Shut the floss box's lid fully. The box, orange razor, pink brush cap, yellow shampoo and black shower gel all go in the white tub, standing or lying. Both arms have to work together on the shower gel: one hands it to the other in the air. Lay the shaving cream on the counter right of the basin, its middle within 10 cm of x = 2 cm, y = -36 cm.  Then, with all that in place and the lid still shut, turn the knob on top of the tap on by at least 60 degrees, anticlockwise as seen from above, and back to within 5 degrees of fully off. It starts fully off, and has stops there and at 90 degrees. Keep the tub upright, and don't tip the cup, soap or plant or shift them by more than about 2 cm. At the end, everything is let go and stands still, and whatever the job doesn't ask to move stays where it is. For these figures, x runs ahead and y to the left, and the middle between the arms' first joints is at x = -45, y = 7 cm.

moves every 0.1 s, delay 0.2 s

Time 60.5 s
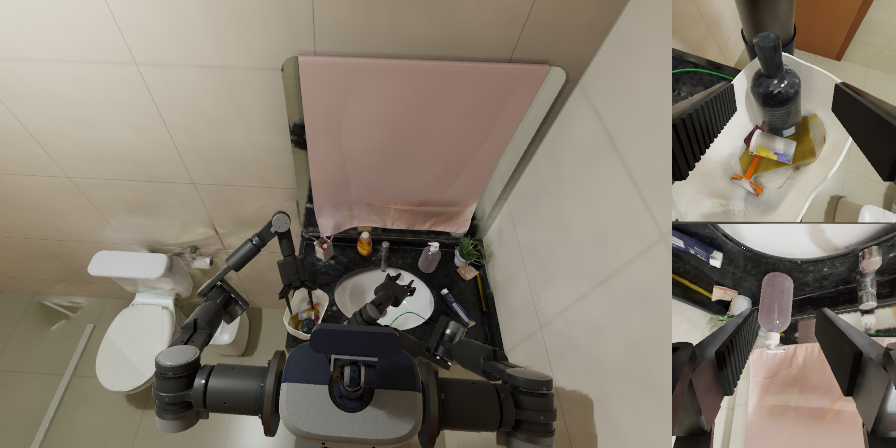C555 R560800398546564562417507555043e579798327 L466808370520571433404498470068e395772373

L537488542497463499500
L537500543497460500500
L537503543497461500500
L537504542497461500496
L537505542497461501500e507530479
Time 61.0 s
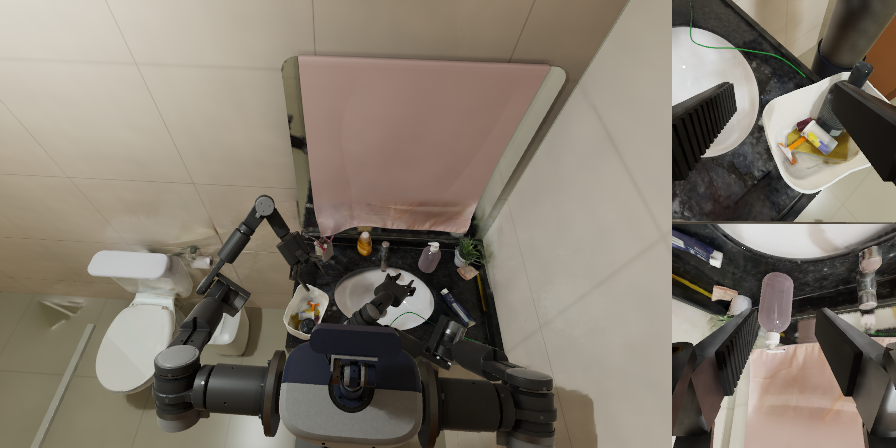C555 R560800398546564562417507555043e579798327 L481797391553569450435495425068e395771373

L537505541498461501500e515532478
L541503539498461499500
L539504537498462500500
L539505536499462500500
L536506533500461500500
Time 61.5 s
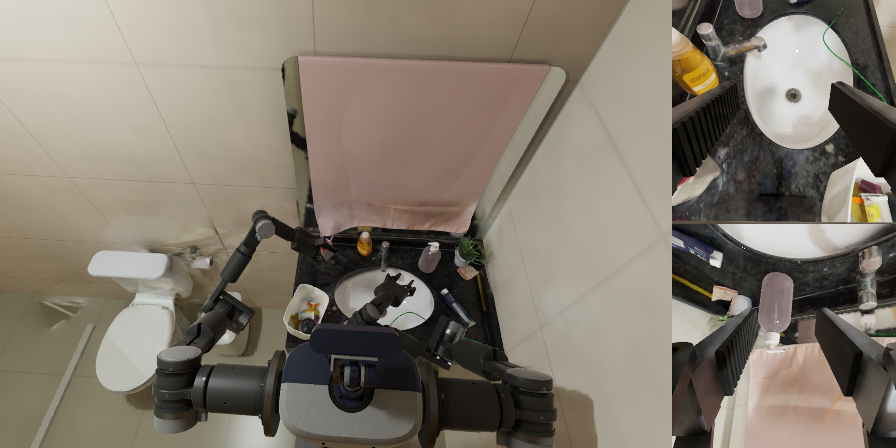C555 R560800398546564562417507555043e579798327 L499799417572569498507491401065e400785363

L535508527501461499500
L532509524502459498500
L530511519502459497500
L529513513501462496500e549504478
L526513511501465496500e543493489
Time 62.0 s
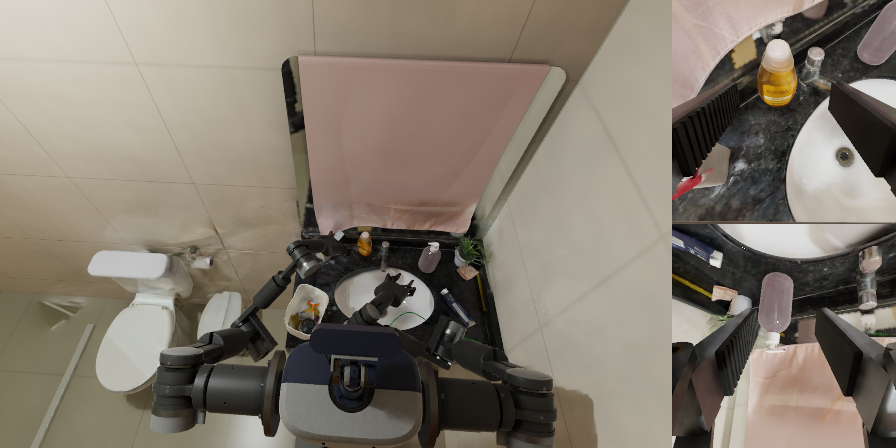C555 R560800398546564562417507555043e579798327 L513803438551568553576492436065e422795351

L517509511503475499500
L515506506501483499500
L508504503500492500500e507488512
L503498502e499494509
L501497501
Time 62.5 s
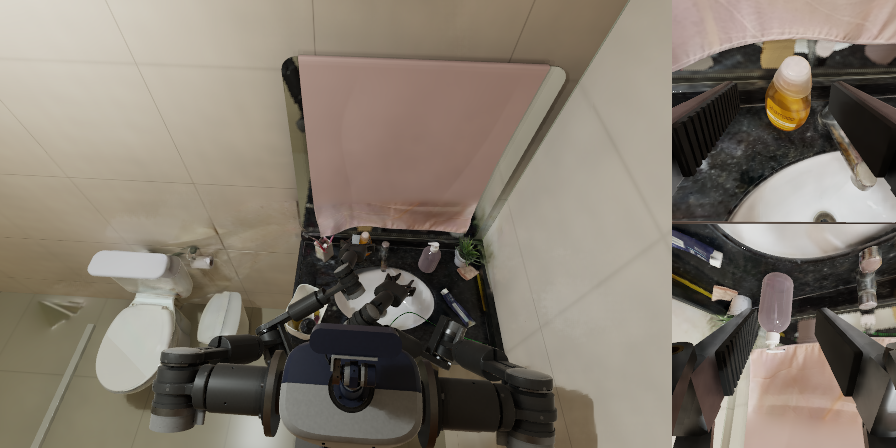C555 R560800398546564562417507555043e579798327 L522809444523564573597488480065e441794345

hold
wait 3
L503507505
L506513510
L507517515
L507519518e494489517
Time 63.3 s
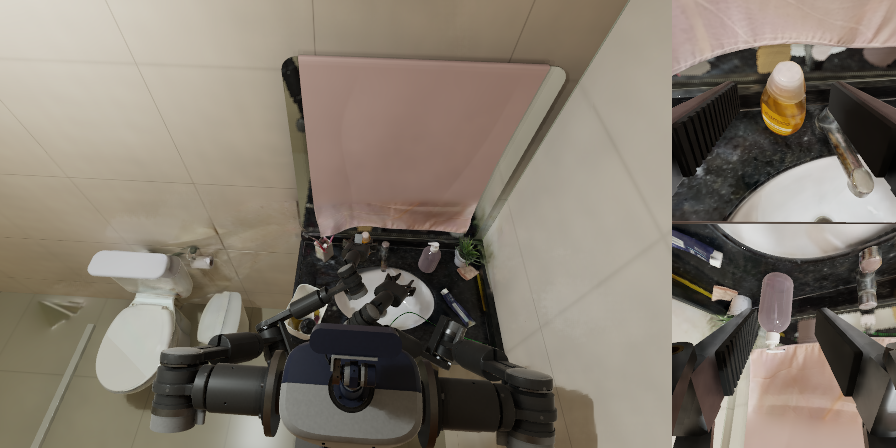C555 R560800398546564562417507555043e579798327 L523809445522564574597489480065e441792348

L505516516e492488519
L501510516
L501505509500499500460
L500502503500499500460
L500500500500500500460
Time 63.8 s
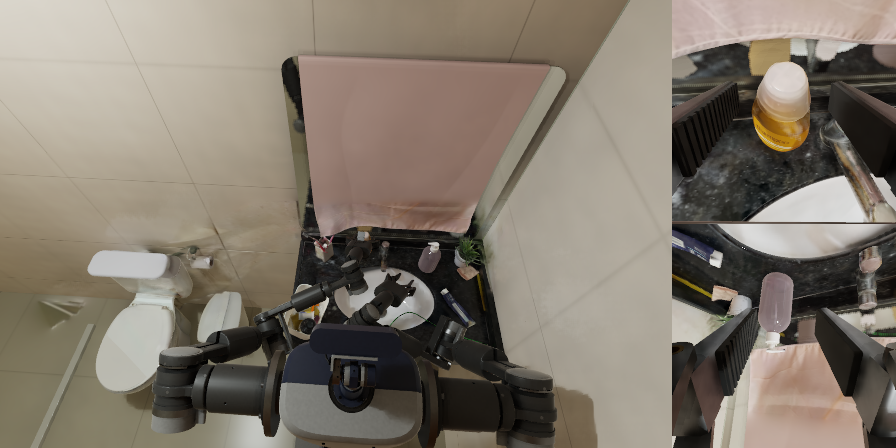C555 R560800398546564562417507555043e579798327 L526817453522564574597489480059e440788353

L500500500500500500460e496498505
L500500500500500500460e496498505
L499499501500500500460
hold
hold
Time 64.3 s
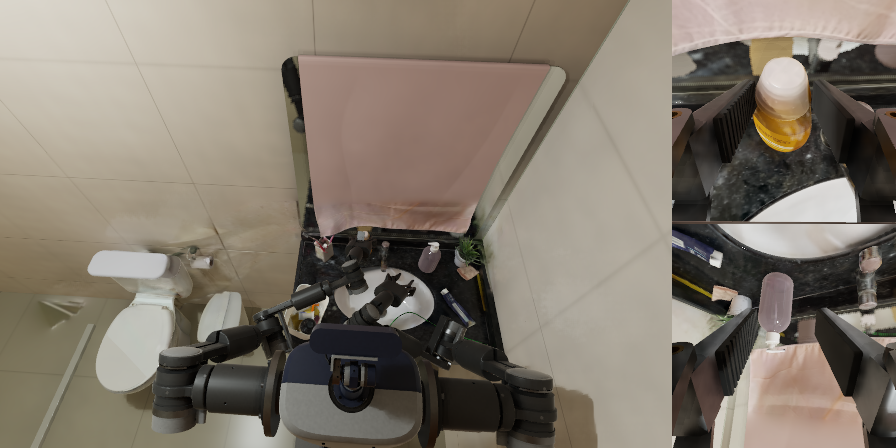C555 R560800398546564562417507555043e579798327 L526817453522564574597489481042e439788354

hold
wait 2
L496490495500503500490
L491481491500506500490
L483474480500522501490
L476472471500537501490
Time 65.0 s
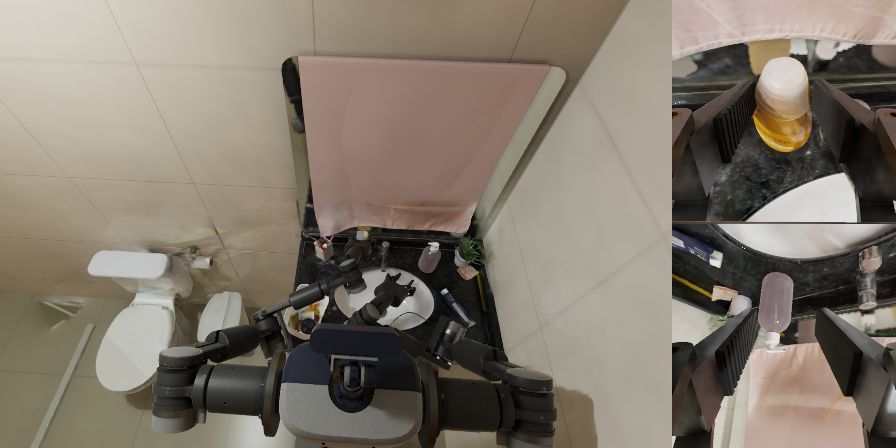C555 R560800398546564562417507555043e579798328 L525815452524564572597488478042e434787356

Re505496508 L465470471501541500490
Re505496509 L461469471501542500490
R500498502 L456467471501541500490e416465525
L453467471502540500490e429457521
L452468467502540498490
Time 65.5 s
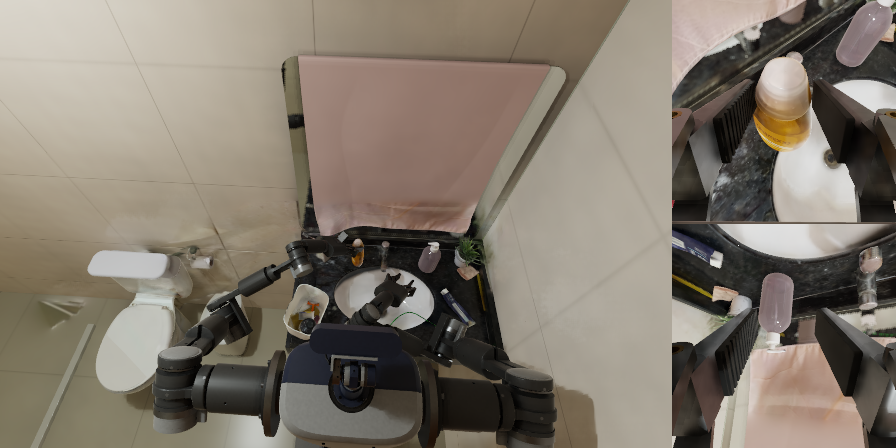C555 R560800398546564562417507555043e580797329 L515801432566566537557489419042e398783365

L449469466502539498490
L448471462502538499490
L451473457502539498490
R497501512500502503500 L452476454503539498490e505480511
R493503525499503506500 L452481451503539498490e512485511
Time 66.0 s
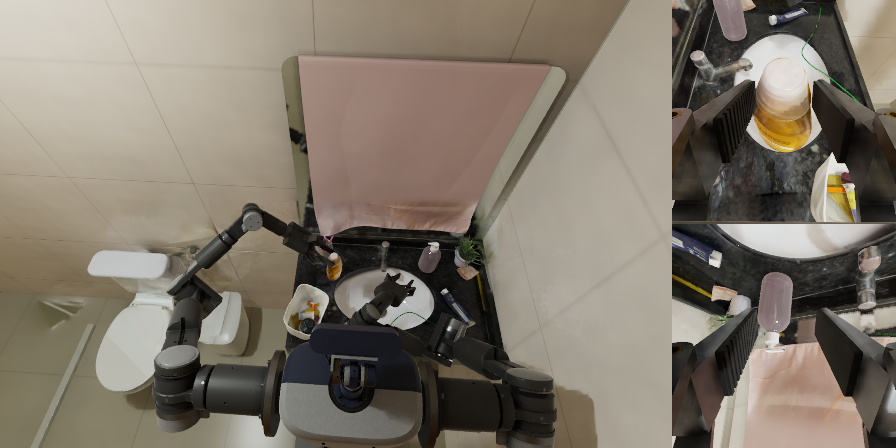C555 R559800398546564562416507555043e579797330 L491787408575563480481492402042e375764372

R489504542498506510506 L465507460502531498490
R483504554498508513506 L474532470501522499490
R482505560498509515508 L485548483501510500490
R482507562497509516505 L495554496
R486517557496509515500 L498544499500500500490e505529485
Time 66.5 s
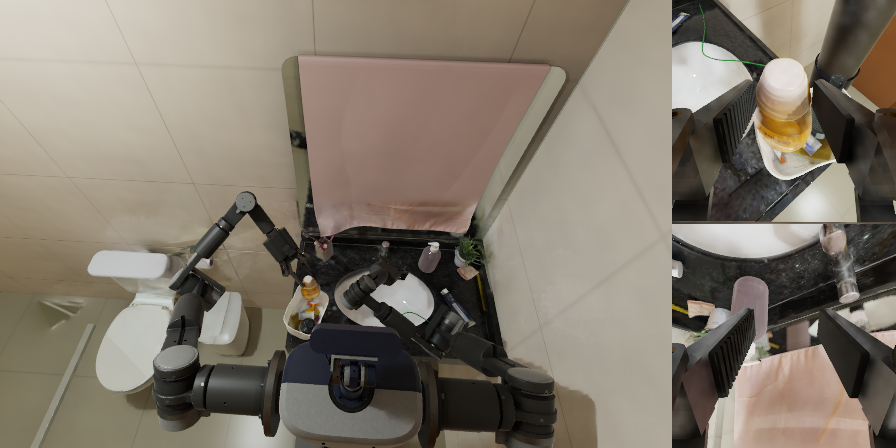C555 R553803417540572556422496562048e573791335 L472790388555564447432498427042e377761374

R489525552496508514500e475475514 L499532499e507523489
R493522538496507510500e478479508 L502521498
R493518523496505507500 L500517499
R496507512498502504500 L500509499
R499501503 L500502499
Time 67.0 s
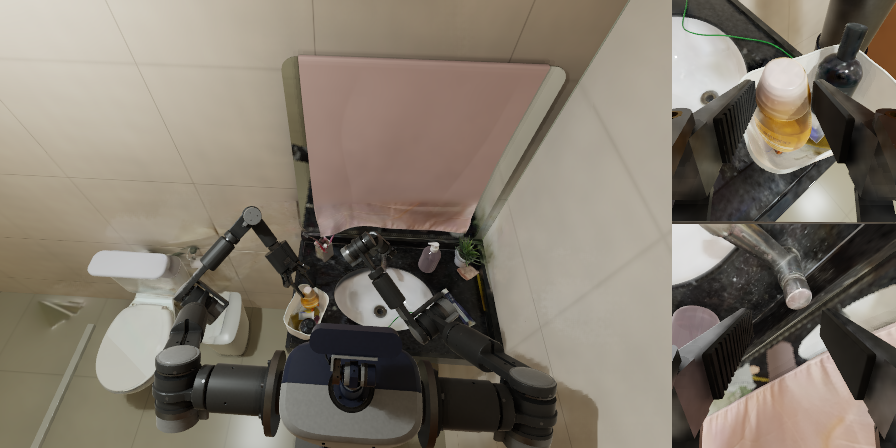C555 R547814442529584546433484573050e562779343 L470808387554565447431498428042e378771369

hold
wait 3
L500500500500500499516
L500500500500500500516
L500501500500500500515
L501500500500500500507
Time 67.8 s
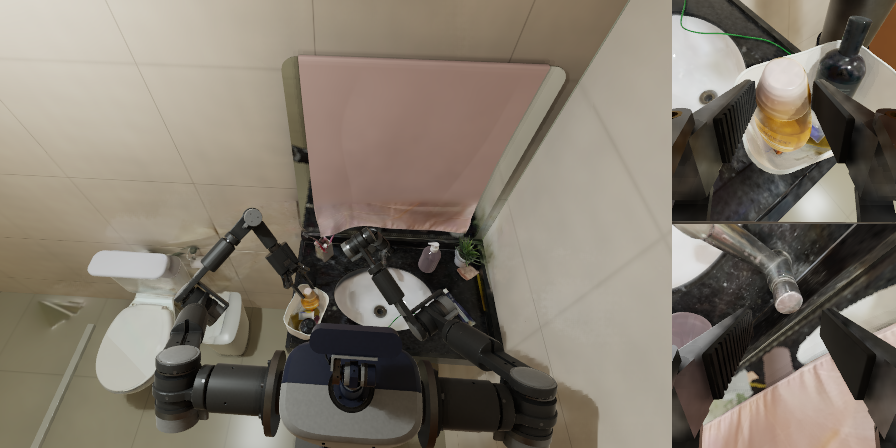C555 R546815444528585545435483574050e561776345 L470810387555564447431498428046e378772368

hold
hold
hold
R502509504
R503518507
R505524509 L497491503
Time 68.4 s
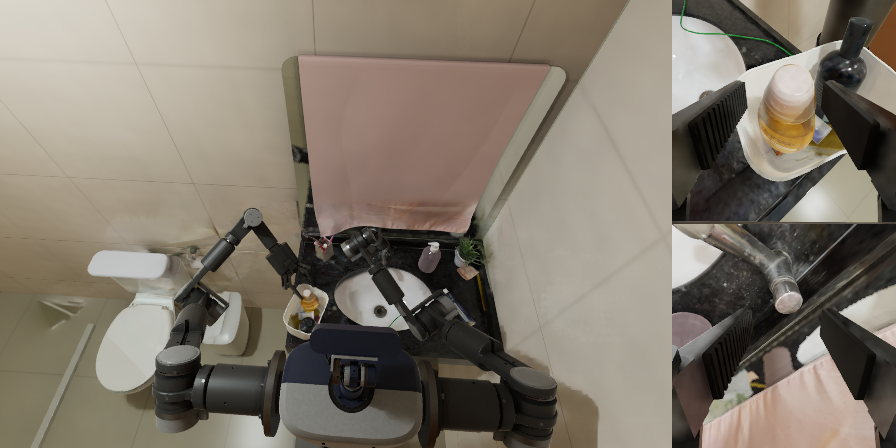C555 R546815445528585545434483574050e561776345 L470810387555564446431498428055e378771369

R507527510e497503496 L494481506
R508523509e495502495 L492470510
R506520506 L491463511
R503510503500500500460 L493467509
R502503501500500499460 L496475506e502492505
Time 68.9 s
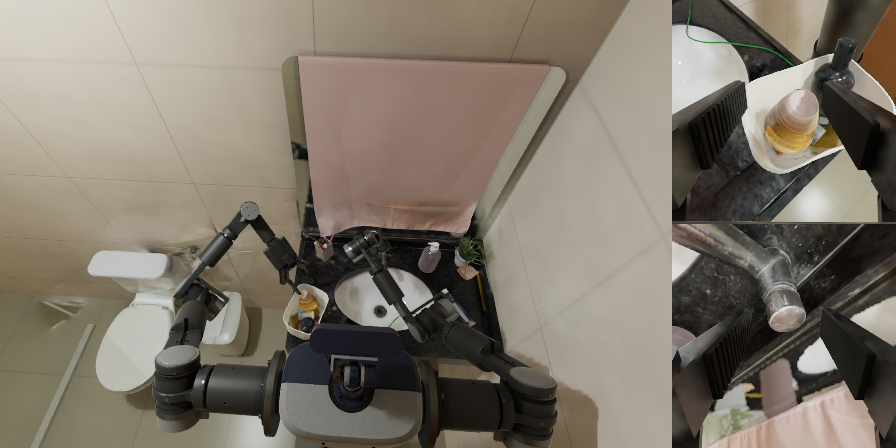C555 R548826450528585545435482574050e561777344 L469801389555564446431498428055e378768371

R500501500500500500460 L498488503e503499501
R500500500500500500470 L500496502
R500500500500500500470
R500500500500500500470
hold
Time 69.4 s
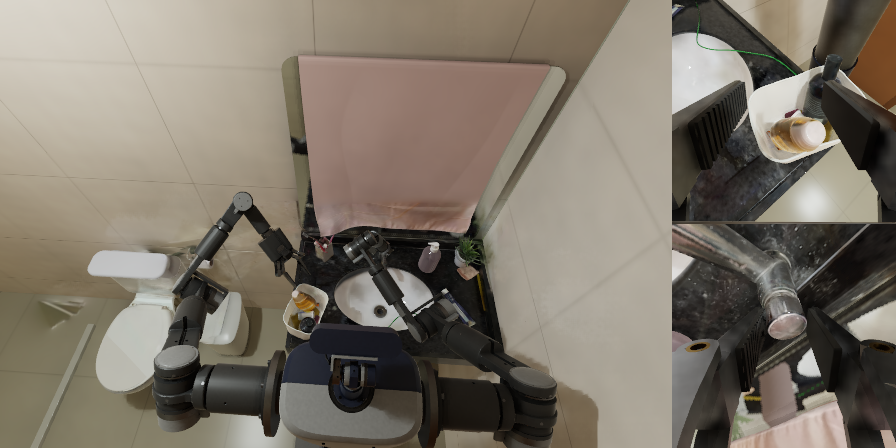C555 R548827450528585545435483574031e561778344 L466792391555564446431498428055e378764373

hold
R500500500499493498506
R500500500497486497500
R501501500496477495500
R501501500495469493500e510515492
R502501501496465491500e508516490
R500502499496465491500
R500501499497464490500
